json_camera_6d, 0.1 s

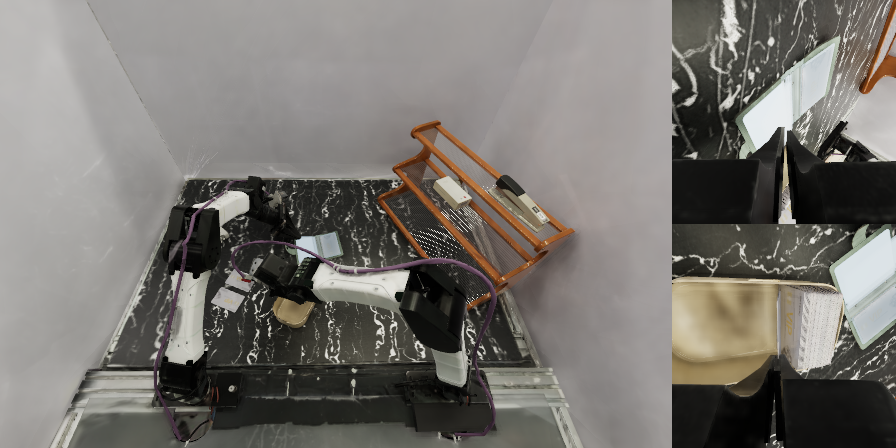R -99 174 786, -26 14 95, 30 -93 22, 1. L -130 35 949, 75 32 58, 64 -54 -54, 0. Camera 812, 1 -62 -79
{"right": {"position": [-0.099, 0.174, 0.786], "rotation": [-0.917, -0.343, -0.204, 0.299, -0.929, 0.216], "gripper": 0.001}, "left": {"position": [-0.130, 0.035, 0.949], "rotation": [-0.139, -0.775, 0.616, 0.645, -0.543, -0.538], "gripper": 0.000}}

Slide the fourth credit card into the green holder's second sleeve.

{"right": {"position": [-0.093, 0.166, 0.765], "rotation": [-0.925, -0.332, -0.183, 0.290, -0.931, 0.222], "gripper": 0.000}, "left": {"position": [-0.130, 0.035, 0.949], "rotation": [-0.139, -0.775, 0.617, 0.644, -0.543, -0.538], "gripper": 0.000}}
